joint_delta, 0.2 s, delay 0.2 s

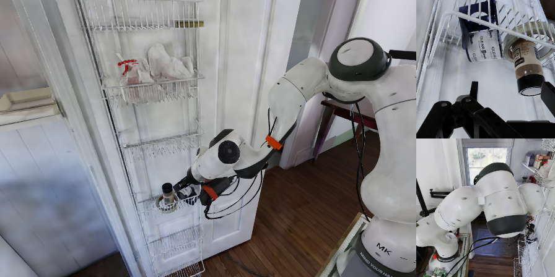R joints -40 48 59 -125 -122 143 103, 599 229 58, 62 8 -78, -11 99 2, 76. Camera 67 536 647, 66 -54 -52, -63 -77 0

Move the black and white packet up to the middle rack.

R426464474481530657319501
